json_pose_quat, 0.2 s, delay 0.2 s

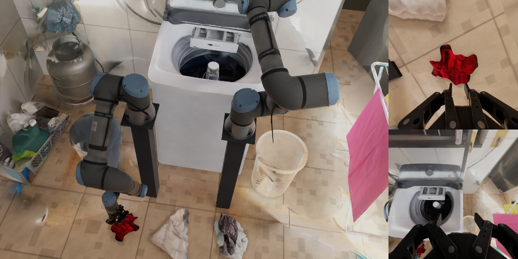R 381 -299 1277, 48 2 -88, 3 -100 0, 88. L -284 398 127, 0 0 -100, -90 43 0, 35. Camera -1080 -152 2264, 59 7 -80, 15 -99 3
{"right": {"position": [0.381, -0.299, 1.277], "rotation": [0.004, -0.969, -0.014, -0.246], "gripper": 0.088}, "left": {"position": [-0.284, 0.398, 0.127], "rotation": [0.001, -0.535, 0.845, 0.000], "gripper": 0.035}}

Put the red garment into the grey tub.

{"left": {"position": [-0.289, 0.388, 0.126], "rotation": [-0.003, -0.455, 0.891, 0.008]}}
